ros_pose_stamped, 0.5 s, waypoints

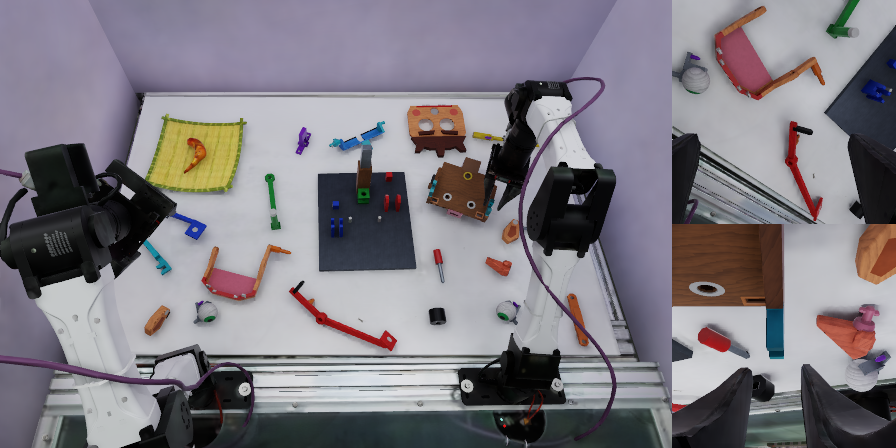R 368 -306 101, -18 9 -98, -39 -92 -2, 26. L 180 326 331, 60 12 -79, 66 -64 39, 82. Camera -164 54 954, 49 -2 -87, -2 -100 1
right_pose: {position: {x: 0.3678, y: -0.3063, z: 0.1012}, orientation: {x: -0.975, y: 0.199, z: 0.096, w: 0.029}}
right_gripper: {position: 0.0260}
left_pose: {position: {x: 0.1795, y: 0.3258, z: 0.3313}, orientation: {x: 0.852, y: 0.414, z: 0.311, w: 0.080}}
left_gripper: {position: 0.0816}

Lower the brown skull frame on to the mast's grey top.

right_pose: {position: {x: 0.3575, y: -0.3014, z: 0.0557}, orientation: {x: -0.971, y: 0.202, z: 0.120, w: 0.036}}
right_gripper: {position: 0.0261}
left_pose: {position: {x: 0.1794, y: 0.3257, z: 0.3311}, orientation: {x: 0.852, y: 0.414, z: 0.310, w: 0.080}}
